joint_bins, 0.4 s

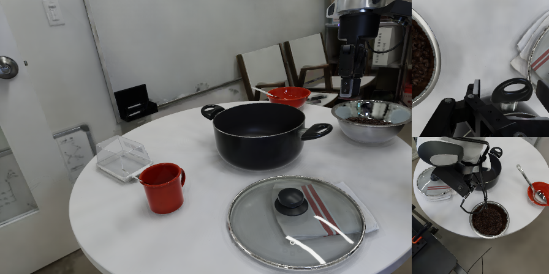R joints -31 12 12 -142 16 146 -37, 429 -115 182, -5 23 -97, -6 97 23, 66. Camera 233 527 398, 65 -63 -42, -73 -68 -12

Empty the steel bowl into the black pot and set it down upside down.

98 172 114 191 123 81 87 199
